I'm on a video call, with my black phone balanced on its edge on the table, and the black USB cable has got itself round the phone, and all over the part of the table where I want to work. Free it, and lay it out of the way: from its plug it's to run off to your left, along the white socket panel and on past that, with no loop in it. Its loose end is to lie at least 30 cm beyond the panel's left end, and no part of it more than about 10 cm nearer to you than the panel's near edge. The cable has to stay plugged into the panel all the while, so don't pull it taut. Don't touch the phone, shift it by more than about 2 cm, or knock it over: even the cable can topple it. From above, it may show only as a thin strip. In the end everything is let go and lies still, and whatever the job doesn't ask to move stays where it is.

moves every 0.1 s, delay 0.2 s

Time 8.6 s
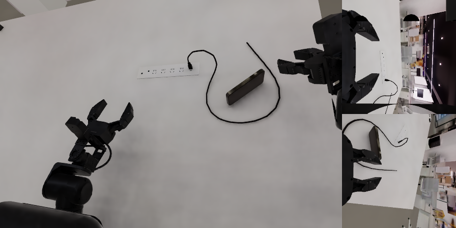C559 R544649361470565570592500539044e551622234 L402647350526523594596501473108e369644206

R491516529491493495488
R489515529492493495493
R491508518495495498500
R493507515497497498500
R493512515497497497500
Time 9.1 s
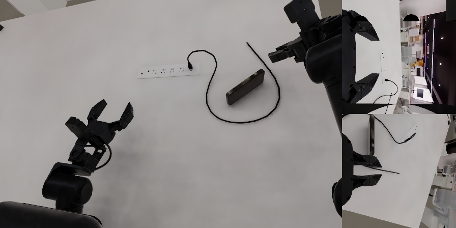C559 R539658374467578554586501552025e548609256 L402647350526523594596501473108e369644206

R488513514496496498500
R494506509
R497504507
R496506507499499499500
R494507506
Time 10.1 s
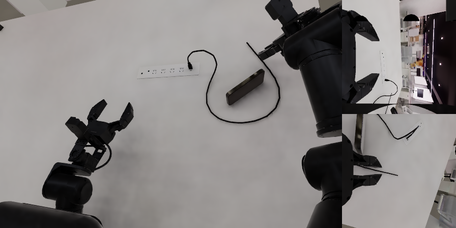C559 R534666383467582547582501557024e539603268 L402647350526523594596501473108e369644206

R498502503
hold
hold
hold
hold
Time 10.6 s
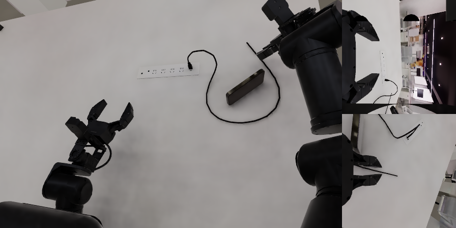C559 R533667384468583546582500557024e537602270 L402647350526523594596501473108e369644206

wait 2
R499503500
R499506499
R499506499
R499507498499499501500
R499508499
R500505499
R499504500
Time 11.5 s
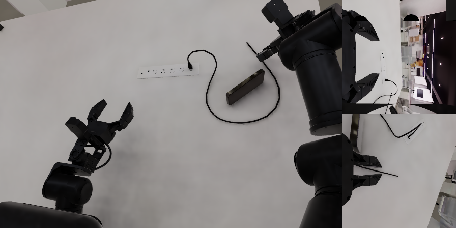C559 R532669384467583546581500558024e536602270 L402647350526523594596501473108e369644206

R499506500
R499505499
R500505499
R500507499
R500506499
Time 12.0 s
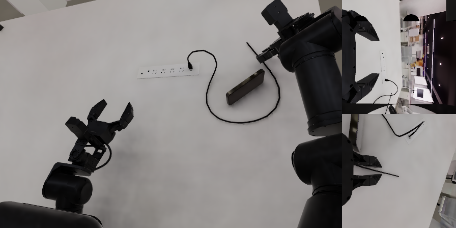C559 R532671384467583546581500558024e535602271 L402647350526523594596501473108e369644206

R499506499
R499507499
R499508499
R500509499
R500509499
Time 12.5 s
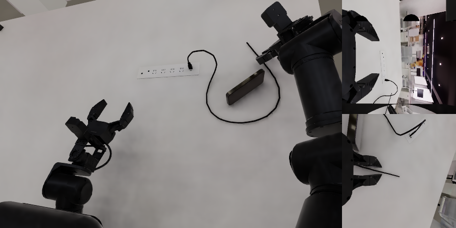C559 R532673384467583546581500558024e534602271 L402647350526523594596501473108e369644206

R500508499
R500500500
R500500500500500500500
hold
hold
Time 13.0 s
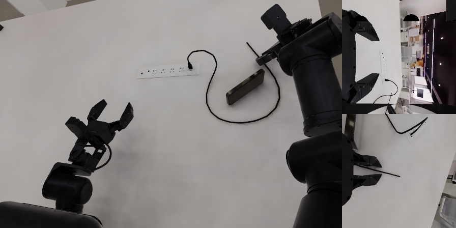C559 R532675385467582546581500558024e533602272 L402647350526523594596501473108e369644206

R500501499500500500476
R500501499500500500476
R500501499500500500484
hold
hold
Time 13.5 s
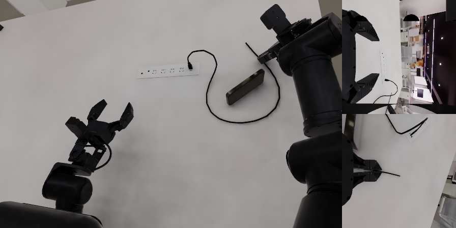C559 R532675385467582546581500559005e534602271 L402647350526523594596501473108e369644206

hold
R512485494501505501496
R523469488503510502496
R527458486506511502496
R523458483507510503496
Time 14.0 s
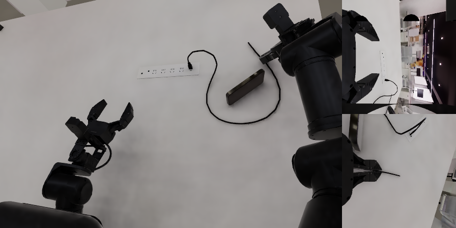C559 R535672382469582548584501554005e537605268 L402647350526523594596501473108e369644206

R521460479508510503496
R521461476509510503496
R518462473510509504496
R517463471510510504496
R510479482506506502496
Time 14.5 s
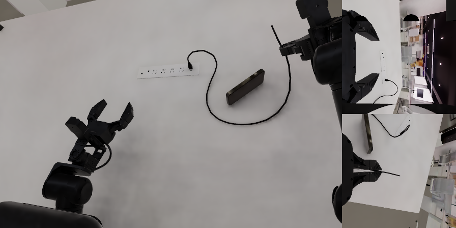C559 R547651372475573564593499537005e549612251 L402647350526523594596501473108e369644206

R502493494
hold
R499497501
R499497502
R499497502
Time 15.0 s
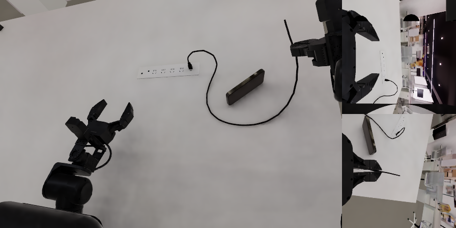C559 R551645366479568570595500530005e551617243 L402647350526523594596501473108e369644206

R499498501
R499498501
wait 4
R498490489503501501496 L503493497501501499500
R496480478507503502496 L507486494501501498500
R498479472507504502496 L508483493501501497500e484495498
R496482471506503502496 L508483493501501497492e478494500
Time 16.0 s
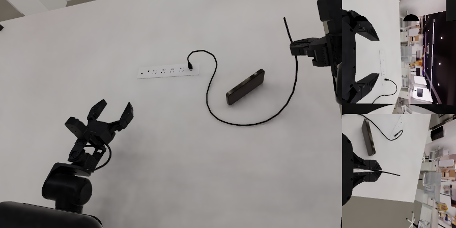C559 R550640364478565573596499529005e551619240 L403646350526522594596500473108e369643206

R496479472507503502496 L509485492501502498492
R496480473507503502496 L511485492501502498494
R496480473507503502496 L510484493501501497493e487496500
R495479473507502502496 L511484493501501497500e483495501
R495479473507502502496 L511485493501502498500
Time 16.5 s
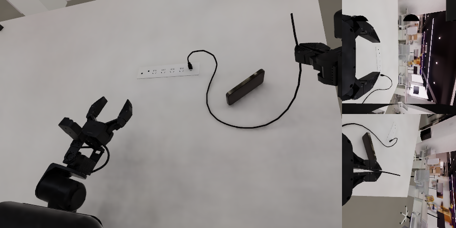C559 R547628351480554582597499524005e547627228 L407637346529519594596496471101e364642205

R495478474507502502496 L511485492501502497495
R493478474506501502496e493507480 L511484493501502497500
R493478475506501501496e494506481 L511485493500502497500e490497503
R496477475506501501496 L511485494501502497495e488497504
R492476476506500502496 L512485494501502497495
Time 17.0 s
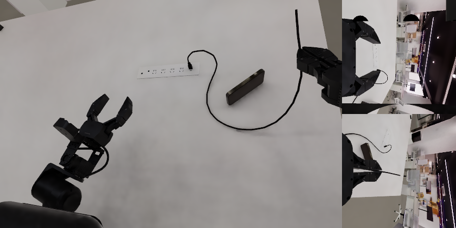C559 R543616338480542589598500522005e541633219 L412630343533516593594491468095e361641205

R492475478506501502496 L513485493500502496500
R487476480505500502496 L513483494501502497495e495500505
R482476482505498502496e494503502 L513484495501502497500e493499507
R482474484506498501496e496502503 L514485495501502497500
R482478487505498501496 L514486495500502496495
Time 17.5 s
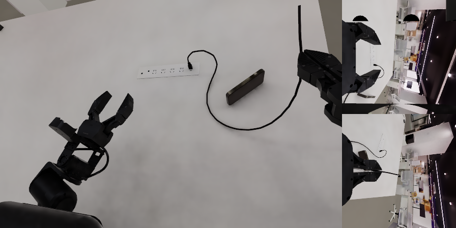C559 R537603327478532592597501523005e536636216 L418622340537514592593486465088e358640207

R475479489505497501496 L515485494500503496495
R474480490505497501496 L514485495500502496500e496501509
R475483491505497501496 L514486496500502496495e494500511
R474483493505497501496 L515486496500503497500
R471484494505497501496e499500504 L515486496500503497500
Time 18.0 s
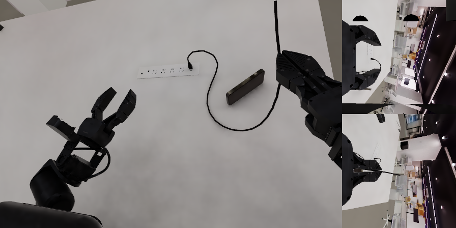C559 R524592320471522593596501529005e534637218 L425616337541512591590480462082e358641210

R472485496504497501496 L516486496500502496495
R469487498504496501496 L516487496500502496500
R468486500505495501496 L516487495500503496500e497501513
R466487502504494501496e500499502 L516487496500503496495e495500515
R465488506504494501496e507497501 L517488497499503496500
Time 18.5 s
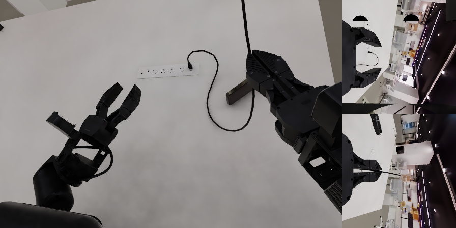C559 R509584318465514593594500535004e532637223 L433610335545509589587474458077e360643215

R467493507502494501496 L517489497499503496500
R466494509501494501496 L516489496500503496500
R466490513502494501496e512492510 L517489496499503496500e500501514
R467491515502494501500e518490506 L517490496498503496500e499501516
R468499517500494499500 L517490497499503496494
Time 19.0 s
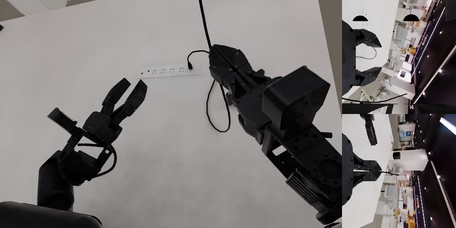C559 R492577322457507590590500544001e531637228 L441604333551507586583467454073e362644221

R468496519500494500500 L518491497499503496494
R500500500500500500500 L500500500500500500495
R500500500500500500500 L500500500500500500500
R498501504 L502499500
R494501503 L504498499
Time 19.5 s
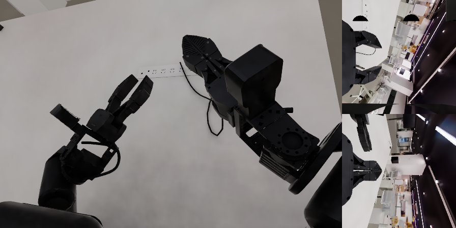C559 R482575327451505587587500549000e535634232 L447601332554506584579462452067e364645225

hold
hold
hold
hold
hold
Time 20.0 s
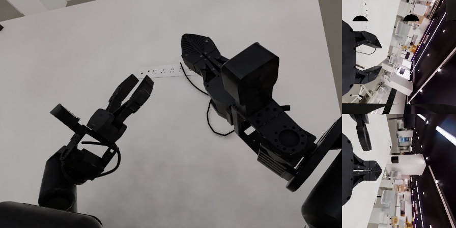C559 R481574328451505587587499549000e535634232 L447600332554506584579462452067e364645226

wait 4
R513506496497499498500
R526512491495497497500
R536513493495499497500e539484468
R535517493494499496500e540481463
R534521492492498495500
R533518492493498495500
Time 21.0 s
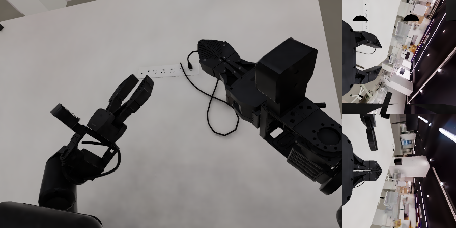C559 R490579324447512584584500554000e544630225 L447600332554506584579462452067e364645226

R533518493494499495500e521484470
R532521494494499496500e520483468
R531523494493498496500
R530524495493498496500
R529524496493499495500
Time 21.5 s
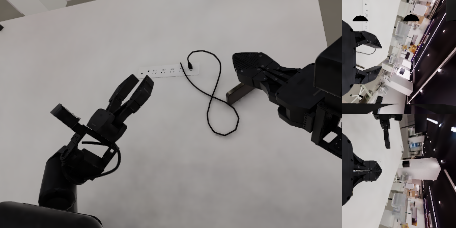C559 R505589320444526578581500558000e556622211 L447600332554506584579462452067e364645226

R527524496493499495500
R526524497493498495500
R526527497493499495500
R524527497493499495500
R522528497493499495500
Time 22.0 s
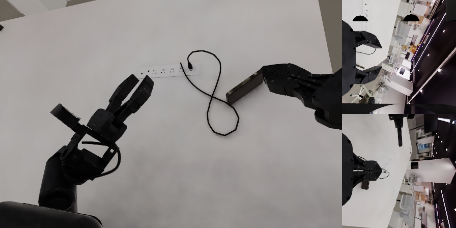C559 R518602318443540572579500562000e561615202 L447600332554506584579462452067e364645226

R522529497493499495500
R520527497493499495500
R512518498495499497500
R508514499497499497500
R509515500497500497500
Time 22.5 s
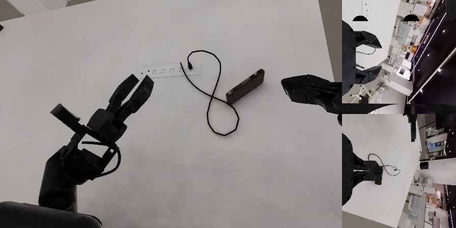C559 R529615317446553566577501563000e564608197 L447600332554506584579462452067e364645226

R508515499496500498500
R506512499497499498500
R505509500498499498500
R504508500
R504507500498500499500
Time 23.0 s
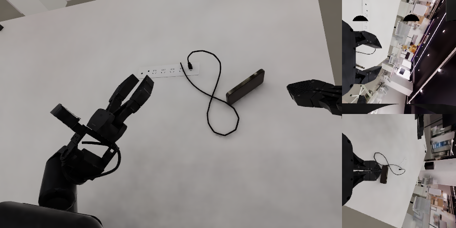C559 R533621317448558562577501564000e566605196 L447600332554506584579462452067e364645226

R504507499498500498500
R504506500
R503506500499500499500
R502504500
hold
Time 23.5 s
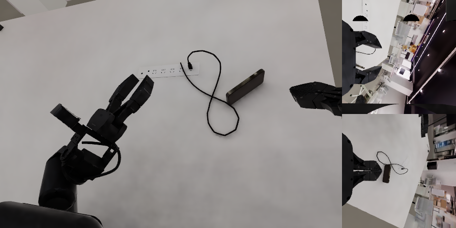C559 R535625317449561561577500564000e567604196 L447600332554506584579462452067e364645226

hold
hold
L499505507492501499500
L499511513485502497500
L495508519485500497493e506499536
L496510520484500498493e498495539
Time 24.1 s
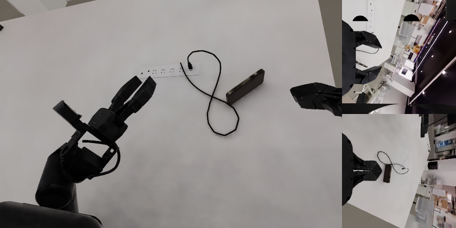C559 R535625317449561560577500564000e567604196 L448603333556513582577456454067e366646229

L497512519483500499492
L498512518483499498495
L499512517483499498493e497491531
L500514516483499499495e491488531
L500517515483498500493
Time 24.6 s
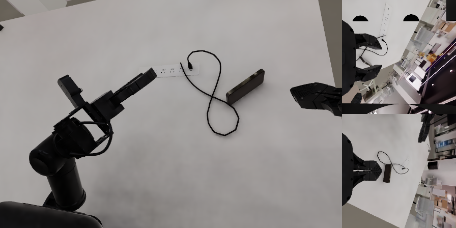C559 R535625317449561560577500564000e567604196 L447610341557536574575441471058e370644246

L502517513483498499495
L503516512483497499493
L502517512482496500495e492486525
L505517511482496500494e488484525
L504519510483496502495
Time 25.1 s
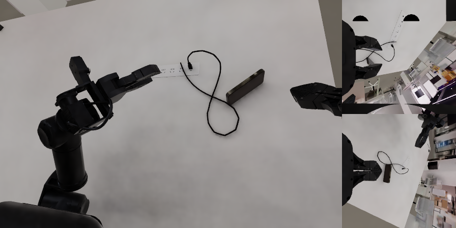C559 R535625317449561560577500564000e567604196 L448619348554558561575434495049e371640259

L511518507484496501494
L513517507484494501495e509488522
L518517505483494502494e497479528
L518518505484494504495
L521519504485494505494
